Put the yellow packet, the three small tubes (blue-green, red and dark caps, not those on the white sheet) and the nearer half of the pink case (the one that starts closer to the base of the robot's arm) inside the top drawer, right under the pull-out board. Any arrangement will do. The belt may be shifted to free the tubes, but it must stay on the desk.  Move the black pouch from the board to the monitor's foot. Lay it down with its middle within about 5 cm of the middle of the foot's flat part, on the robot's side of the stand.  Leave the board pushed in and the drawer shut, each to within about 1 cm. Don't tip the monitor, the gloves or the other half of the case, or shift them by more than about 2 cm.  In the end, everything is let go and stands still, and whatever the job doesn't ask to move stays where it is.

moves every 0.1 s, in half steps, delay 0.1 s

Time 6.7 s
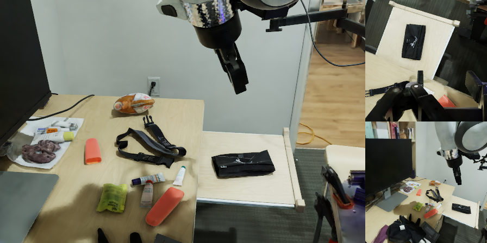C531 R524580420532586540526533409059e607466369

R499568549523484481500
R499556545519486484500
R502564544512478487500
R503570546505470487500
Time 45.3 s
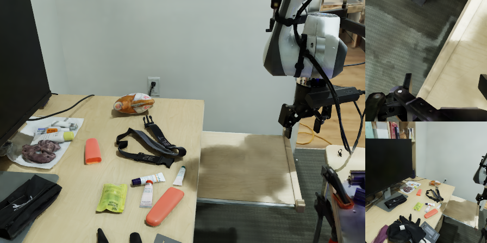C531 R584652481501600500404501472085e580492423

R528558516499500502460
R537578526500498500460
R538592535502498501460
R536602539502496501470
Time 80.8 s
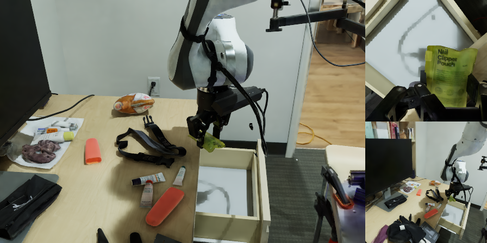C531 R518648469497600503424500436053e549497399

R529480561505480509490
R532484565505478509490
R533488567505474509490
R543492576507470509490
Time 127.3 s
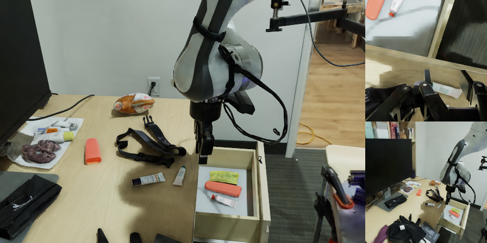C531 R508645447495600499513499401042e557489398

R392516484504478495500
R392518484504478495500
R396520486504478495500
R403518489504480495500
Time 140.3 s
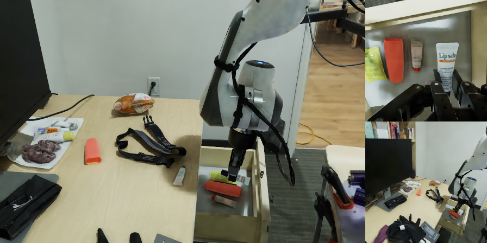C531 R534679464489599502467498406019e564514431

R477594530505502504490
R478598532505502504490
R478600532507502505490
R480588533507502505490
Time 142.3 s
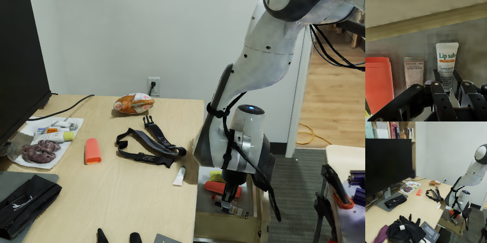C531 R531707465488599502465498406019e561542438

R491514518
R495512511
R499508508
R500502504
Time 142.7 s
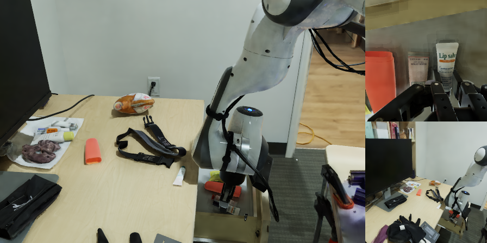C531 R530708468488599504467500406019e561544438

hold
R502496501
R503496499
R503496499
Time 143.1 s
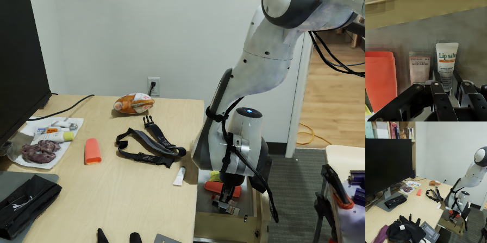C531 R530709468487599505466500406019e561545438

R503496499
R503496499
R501496498
R502496496
R502496496
R502496496
R502496496
R502496496
R502496496
R501496498
R501496498
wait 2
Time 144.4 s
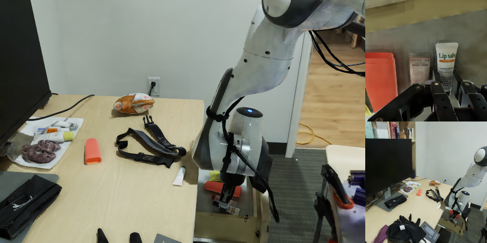C531 R530709468488599505466500406019e562545438

hold
hold
hold
hold
R500502500500500500522
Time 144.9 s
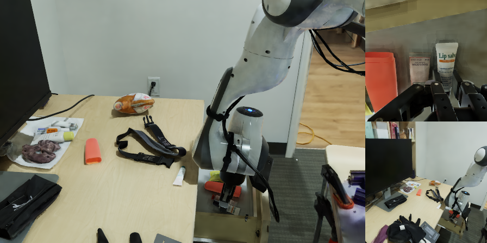C531 R530708468488599505466500406019e562545438

R500502500500500500522
R500502500500500500522
R500502500500500500513
hold
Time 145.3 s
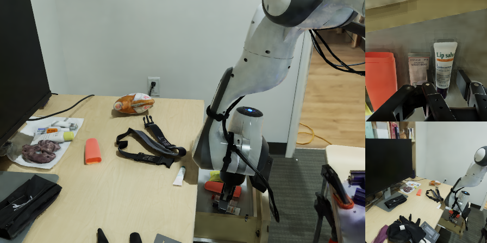C531 R530708468488599505466500406039e562545438

hold
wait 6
R502474501
R503448499
R507414499
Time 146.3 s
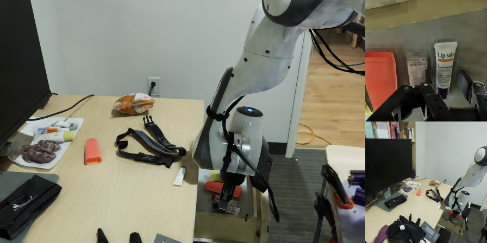C531 R530708468488599505466500406041e562543438

R510386497
R514356493
R518336488
R516338476494514500500
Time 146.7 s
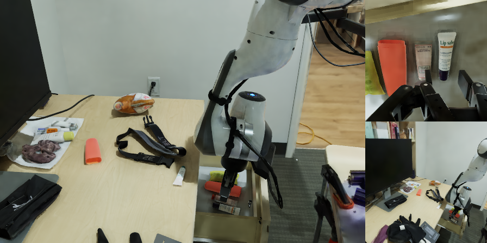C531 R531692470488599507467502406041e563529436

R514348467492526499500
R510366461492538499500
R505384457493546497500
R497394454493552495500
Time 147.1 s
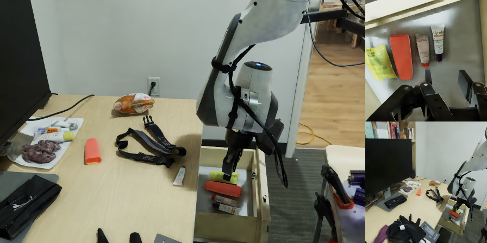C531 R532675468488599506455500411041e564513430

R493400454493554495500
R486404455494554498500
R481404456494556498500
R477412456494556500500
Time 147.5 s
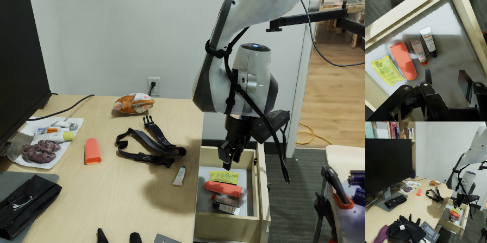C531 R532662463492600506433499426041e558501416

R474420459494556500500
R464432457494556500500
R456442458494556500500
R446454458494556498500
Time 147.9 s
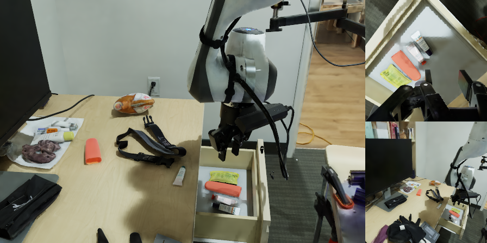C531 R528651458495600505413498451041e553493400

R439464460494554498500
R429474462494554498500
R421484466494554498500
R411490470496554498500
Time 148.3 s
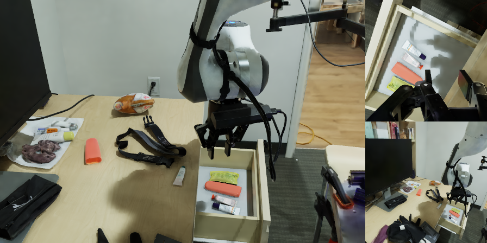C531 R521648452498600504403499475041e550491390

R408498476496552498500
R430504487498538499500
R437508491499532497500
R444510494497530497500
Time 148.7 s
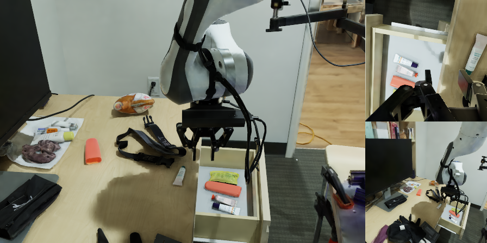C531 R511646447498600502400498500041e547492383

R441508496497528497500
R444506494499522497500
R448506496499518497500
R455506494501516498500
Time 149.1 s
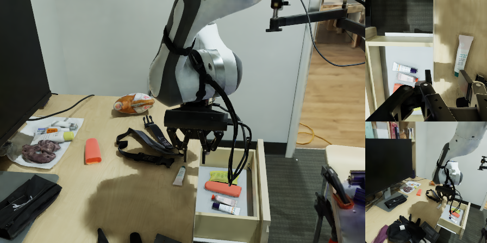C531 R505647445499600500401499514041e545494381

R458504496501514498500
R460504497499512497500
R461504495499510497500
R460504497499510497500
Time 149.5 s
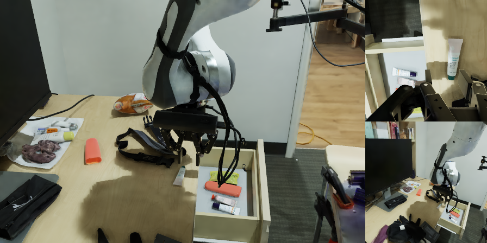C531 R502647444500600500403500523041e543496379

R466504499501508498500
R470504499
R477502499
R478502500
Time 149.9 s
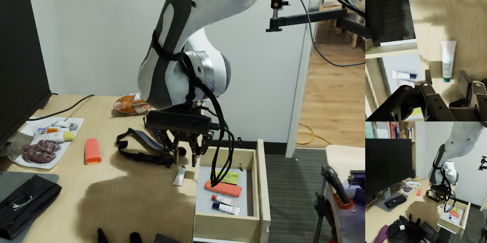C531 R500647444500600500404500527041e542497378

R478500500
R478500500
R480502501
R487504499
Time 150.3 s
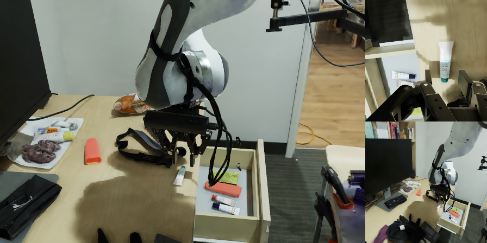C531 R499647444501600500404501527041e542497377

R494504500
hold
hold
hold
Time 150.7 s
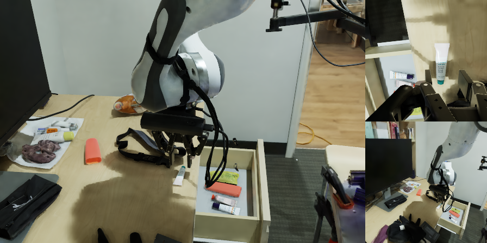C531 R497648444501600500403501526041e541499377

hold
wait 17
R503516497500496500500
R502528496
R502536496499494502500
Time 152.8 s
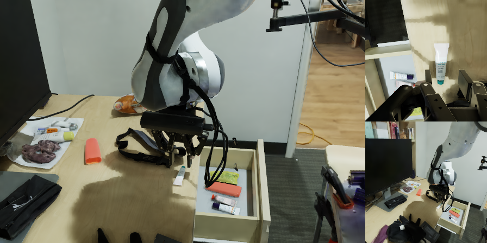C531 R497648443501600500404501527041e541499377

R500534504500494500500
R503536514502494501500
R501536520504496500500
R496536520506496500500
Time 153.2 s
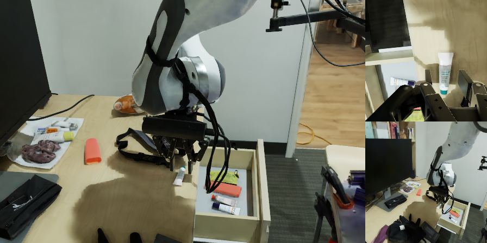C531 R498651440501600497403501525041e540499378

R494536521506496500500
R491536522506496500500
R493538523506496500500
R492534525508496501500
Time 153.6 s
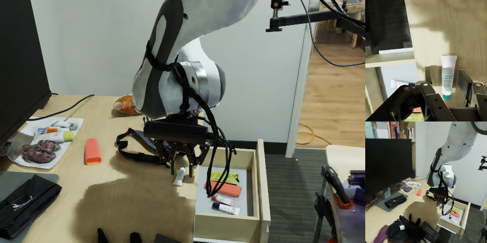C531 R498653440501600496403502525041e539501379

R492530525508496501500
R492524525506498500500
R491522522506498500500
R493520523506498500500
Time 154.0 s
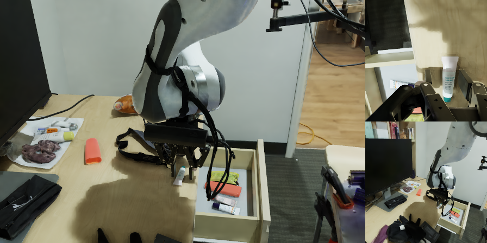C531 R498655440501600497403501525041e538502379

R493518523506498500500
R494518519506498500500
R497514514
R497508507
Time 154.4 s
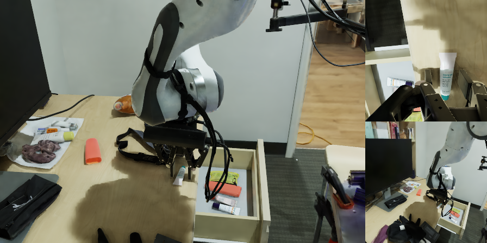C531 R498656442500600499403501525041e537504380

hold
hold
R500500500
hold
hold
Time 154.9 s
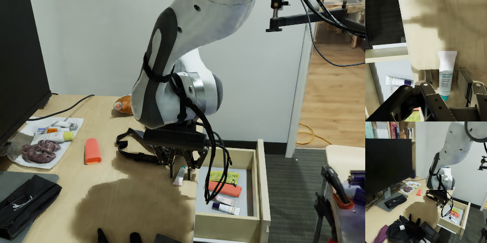C531 R497658443500600500403500524041e537505380

hold
hold
R503500499500500500460
R503500499500500500460
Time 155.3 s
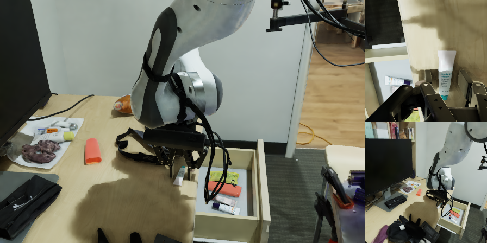C531 R497658444500600500403500524038e537505380

R503500497500500500463
R508502497499500497473
R507502494499500497483
R507502494499500497483
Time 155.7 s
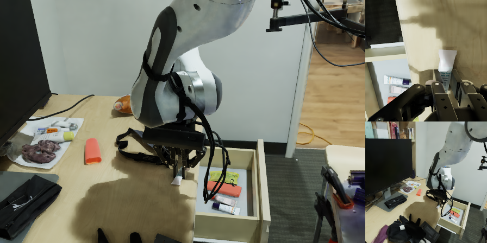C531 R497657444500600500403500524017e537505380

R507502494499500497483
R507502494
R507502494
R507502494
R507502494
R507502494
R507502494
R507474494
R507448494
R519426501499496497490
R526408506500492500490
R537412511499478502490
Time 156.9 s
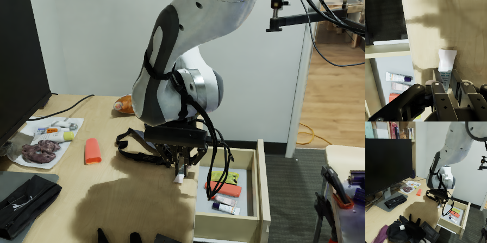C531 R498655445501600501402501522017e538503379

R549426511498464504490
R562446517500454504490
R572462525502448505490
R575470533504446506490
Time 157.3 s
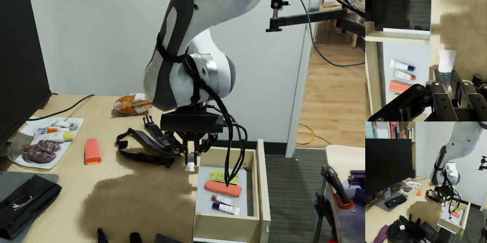C531 R505648448501600502400501506017e542497381

R573474534503444508490
R568476534503444508490
R564474535505444509490
R555480533504444510490
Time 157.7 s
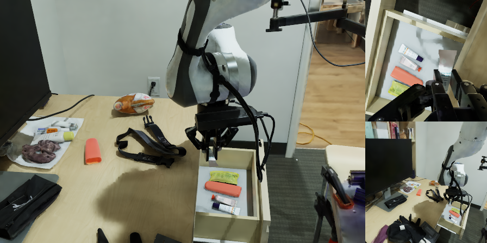C531 R518649453501600503402501478017e547494388

R551486529504444510490
R541496527506444511490
R535504525507446509490
R524518521507446509490
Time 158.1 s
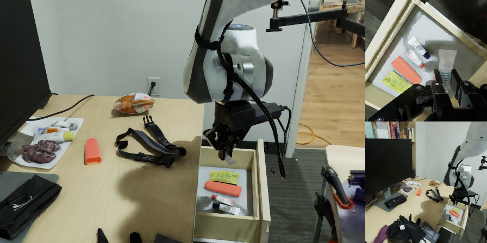C531 R528652457497600503415499448017e553493399

R518528520507446509490
R510546519508446507490
R505560519510446506490
R500572522510446506490
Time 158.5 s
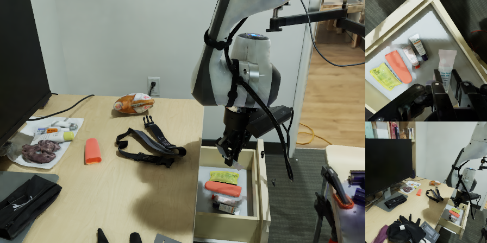C531 R531657457493600503430497428017e557496409

R493578523510448506490
R491582527509448506490
R491584529511446505490
R490590530509462504490
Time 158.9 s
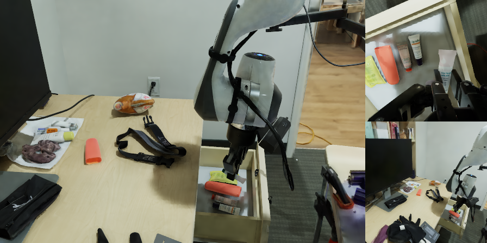C531 R532669456490599502453497412017e562505423

R488596530507478503490
R486600529507488503490
R485574531507494503490
R485576531507496503490
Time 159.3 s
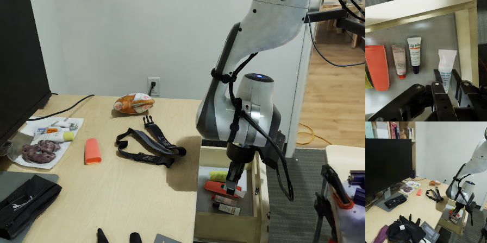C531 R532682455489599501464497407017e564518433

R487578531507498503490
R487580531507498503490
R489570532507498503490
R490562530508498501490
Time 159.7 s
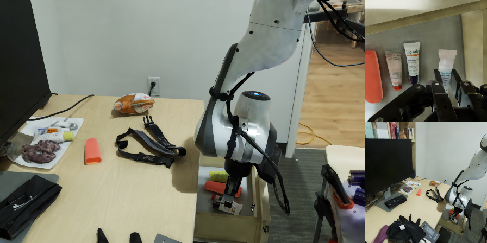C531 R531693455488599501464497407017e563529437

R489552532508498501490
R489544532508498501490
R491534533508498501490
R491528533508498501490
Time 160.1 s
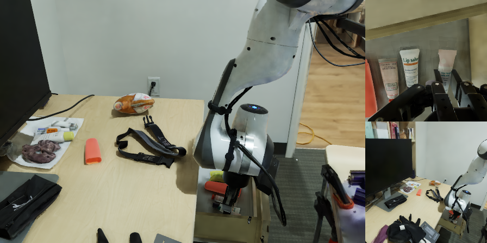C531 R531702455488599501464497407017e563537438

R492524531508496501490
R493520532508496501490
R494520530508496501490
R494518530508498501490
